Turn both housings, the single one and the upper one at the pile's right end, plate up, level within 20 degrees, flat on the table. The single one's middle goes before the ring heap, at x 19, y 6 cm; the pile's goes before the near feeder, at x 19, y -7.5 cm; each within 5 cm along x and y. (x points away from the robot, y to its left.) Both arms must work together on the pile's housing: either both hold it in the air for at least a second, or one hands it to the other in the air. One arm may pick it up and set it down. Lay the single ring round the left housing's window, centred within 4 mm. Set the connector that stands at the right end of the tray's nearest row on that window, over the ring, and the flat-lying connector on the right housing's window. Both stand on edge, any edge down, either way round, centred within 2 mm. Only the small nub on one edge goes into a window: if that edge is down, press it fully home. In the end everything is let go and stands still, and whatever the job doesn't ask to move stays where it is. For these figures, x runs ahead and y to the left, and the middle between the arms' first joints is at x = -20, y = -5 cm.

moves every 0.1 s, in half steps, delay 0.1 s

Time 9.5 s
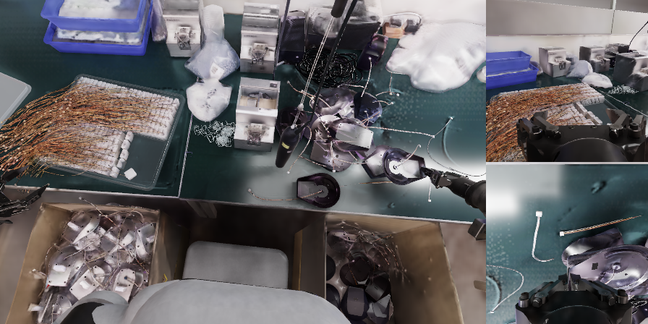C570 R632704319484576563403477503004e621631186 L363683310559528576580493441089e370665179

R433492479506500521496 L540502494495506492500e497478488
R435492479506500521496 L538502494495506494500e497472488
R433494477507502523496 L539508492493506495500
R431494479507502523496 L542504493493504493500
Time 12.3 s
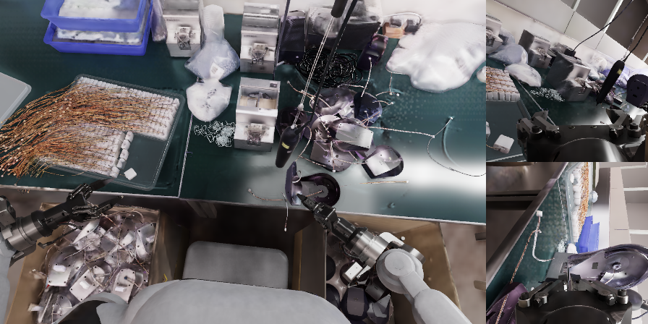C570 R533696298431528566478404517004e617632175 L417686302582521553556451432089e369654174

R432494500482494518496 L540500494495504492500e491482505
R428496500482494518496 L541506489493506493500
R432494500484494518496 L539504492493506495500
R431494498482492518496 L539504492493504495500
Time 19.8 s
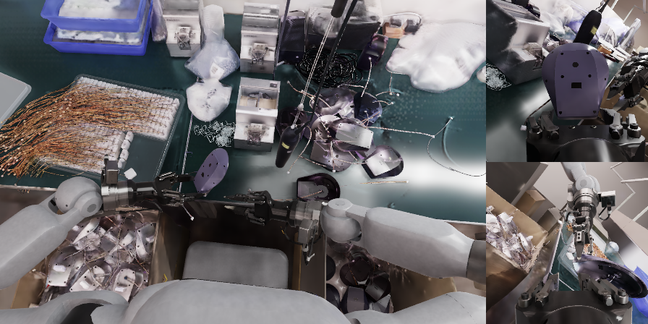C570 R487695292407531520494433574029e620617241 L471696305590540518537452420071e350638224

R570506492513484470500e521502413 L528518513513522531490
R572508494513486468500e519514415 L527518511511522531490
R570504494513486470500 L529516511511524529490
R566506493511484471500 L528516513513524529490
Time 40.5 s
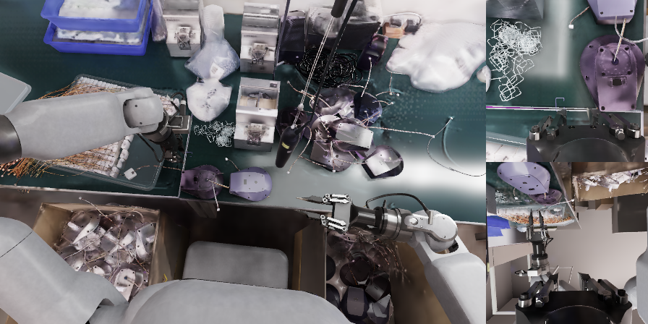C570 R530671286403506523477497403029e620639185 L451715334510599499496500400030e394583283

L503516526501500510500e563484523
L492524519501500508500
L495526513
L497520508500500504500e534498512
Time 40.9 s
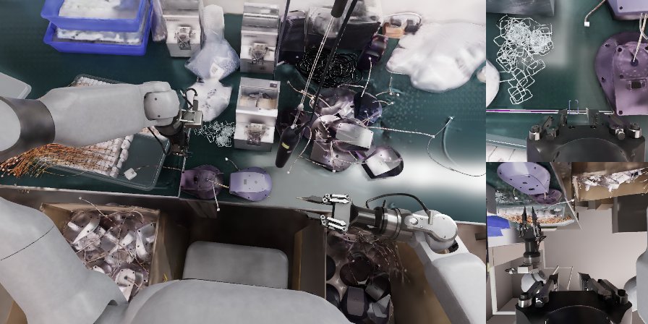C570 R530671286403506523477497403029e620639185 L453719339504600500496500400029e406581289

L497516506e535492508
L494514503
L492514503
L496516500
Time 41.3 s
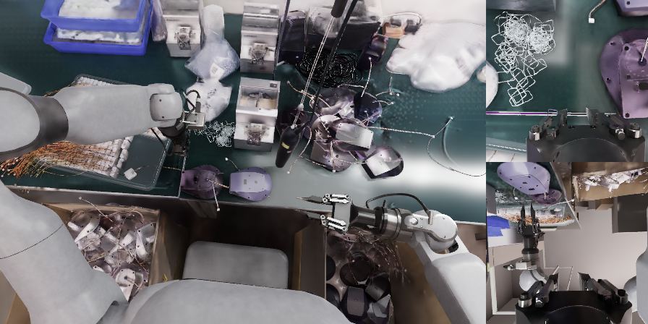C570 R530671286403506523477497403029e620639185 L453722340503600500495500400029e411581291

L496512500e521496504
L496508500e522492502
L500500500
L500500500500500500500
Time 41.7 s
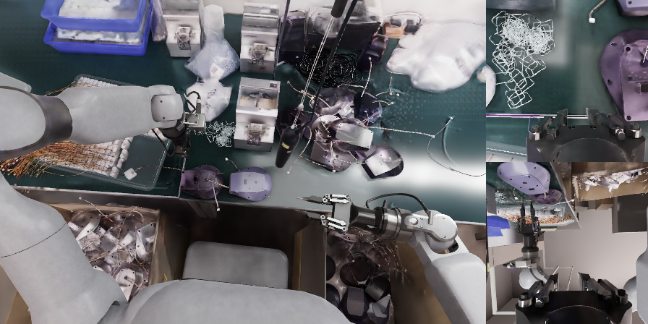C570 R530671286403506523477497403029e620639185 L453723340503600500496500400029e411582292

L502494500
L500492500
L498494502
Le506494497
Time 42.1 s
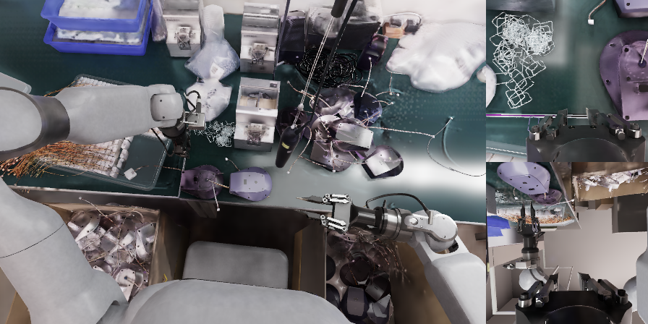C570 R530671286403506523477497403029e620639185 L453722339503600499496499400029e411582292

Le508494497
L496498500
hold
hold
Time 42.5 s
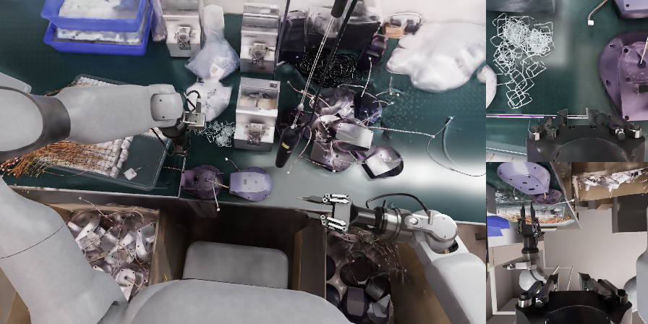C570 R530671286403506523477497403029e620639185 L454722339504600499496499400029e411581291

L496494504
L497488506
L494484523500508500500
L490484537502512498500
L486490554502514498500
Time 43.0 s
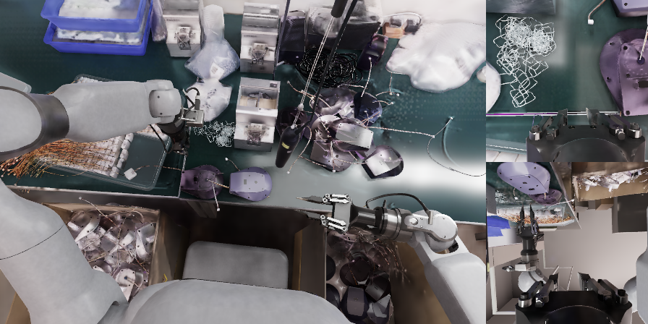C570 R530671286403506523477497403029e620639185 L453720342504600499492499400029e412581291

L484498552500514498500
L487500542502510500500
L490502533502508500500
L493504529500510500500
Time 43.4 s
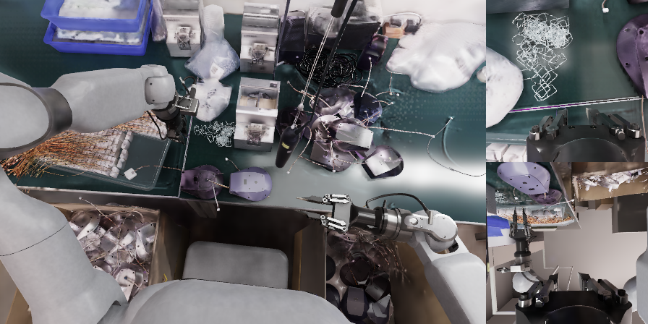C570 R530671286403506523477497403029e620639185 L450719351505600500483501402029e412583293

L491504527500508500500
L492504523500506500500
L494504515
L497506510
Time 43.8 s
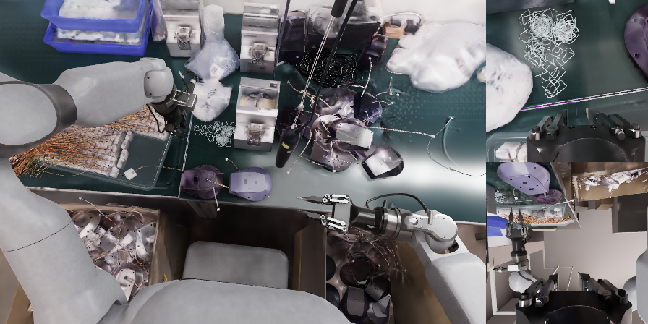C570 R530671286403506523477497403029e620639185 L449719356505600499477501403029e413585295

L497510508500504500500
L497512510
L497508506
L498508502
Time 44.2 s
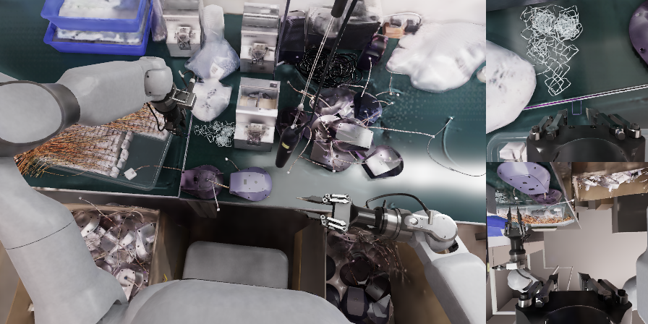C570 R530671286403506523477497403029e620639185 L448721358506600500476501403029e414586296

L500508500
L500508500
hold
hold
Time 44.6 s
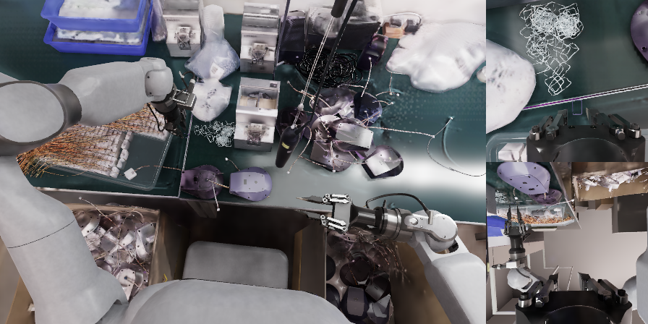C570 R530671286403506523477497403029e620639185 L448722358506600499476501403029e414587296

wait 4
L502502500
L502504498498500498500
L502508498
L504510498
L504508498
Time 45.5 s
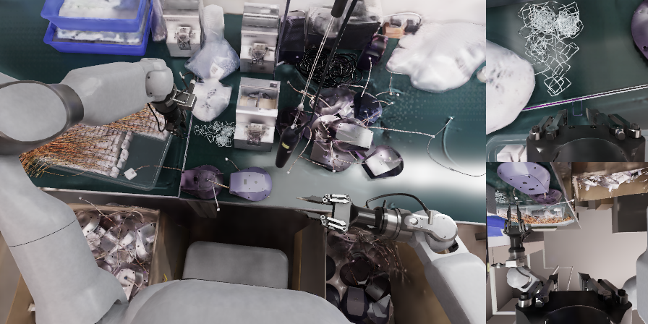C570 R530671286403506523477497403029e620639185 L448723358506600499475500403029e414588297

L502508500
L502508498
L502508496
L502508496
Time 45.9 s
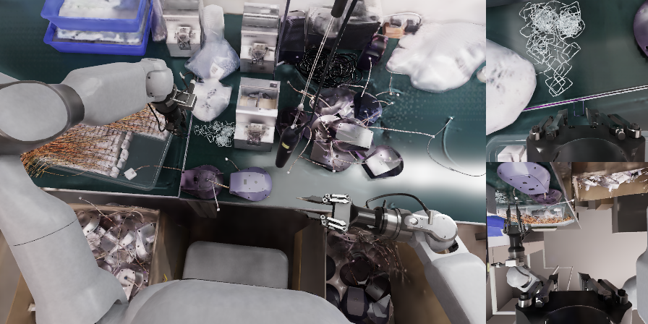C570 R530671286403506523477497403029e620639185 L448723358506600499476501403028e414588297

L501508494
L501508494
L501508494
L501508494
L501508494
L501508494
L501508494
L501508494
L501508494
L501508494
L501508494
L501508494
L501508494
L501506494
L501506494
L501506494
L501506494498500500485
L501506494498500500485
L501506492498500500489
L501504494
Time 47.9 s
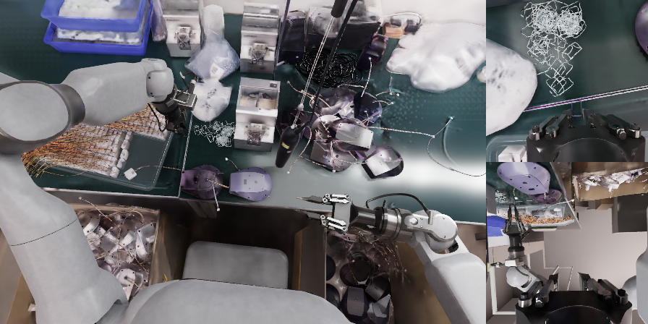C570 R530671286403506523477497403029e620639185 L448724358506600499476501403016e414588297

L501504494
L501504494
L501496494498500500507
L501490494
L502464496500502500500
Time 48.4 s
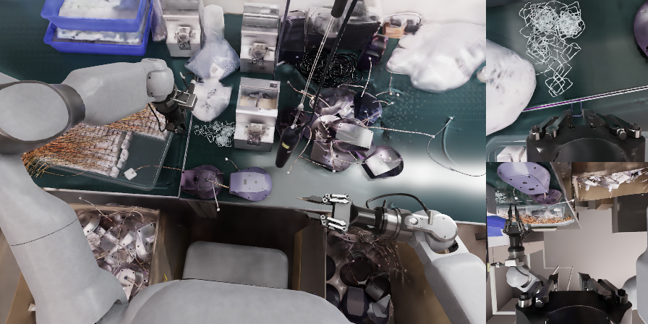C570 R530671286403506523477497403029e620639185 L448724358506600498476500403016e414588297

L502440500
L506436497504512500500
L507446487502522500500e483472474
L511468471500532500500e484480480
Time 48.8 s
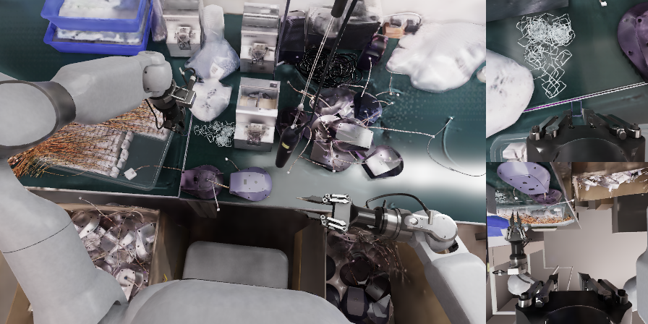C570 R530671286403506523477497403029e620639185 L449715355505600497469499405016e413583294

L518482466502538498500
L519492458500540500500
L516492460500540500500
L518490460500540500500
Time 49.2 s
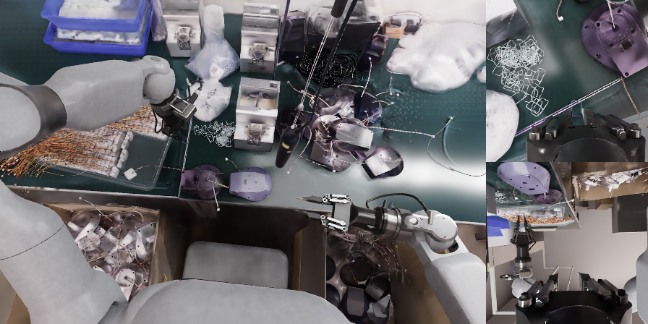C570 R530671286403506523477497403029e620639185 L451713346504600495445498417016e412580290

L518490460502540500500
L520490460502540500500
L517492458500540500500
L518492460500540500500e489492489
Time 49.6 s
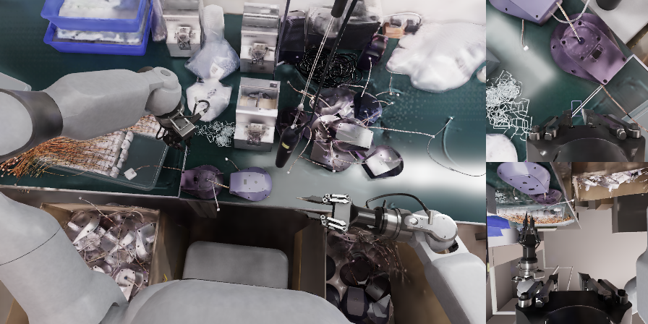C570 R530671286403506523477497403029e620639185 L454712337501600494423497436016e412577288

L518492460500540500500e487494487
L520490460500540498500
L520490460502540498500
L520492460502540500500
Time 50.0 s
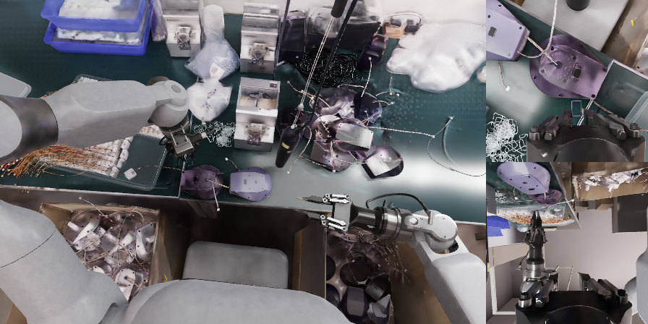C570 R530671286403506523477497403029e620639185 L456712328499600493408496462016e410575286

L519492458500540500500
L514492478500524500500
L512494483502520500500
L510496481502526500500e488502497
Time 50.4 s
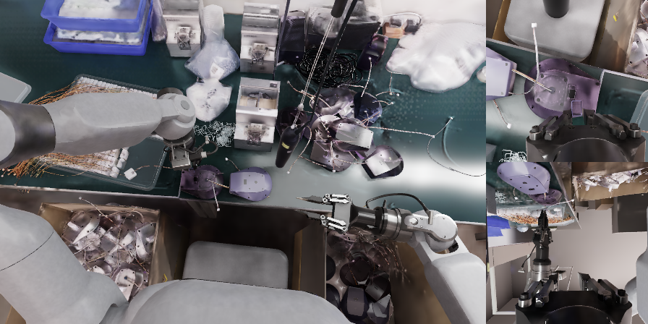C570 R530671286403506523477497403029e620639185 L459712321497600493401496484016e410574285

L511496477500524498500e486504498
L511502487500514498500
L509508493502510500500
L508510495502508500500
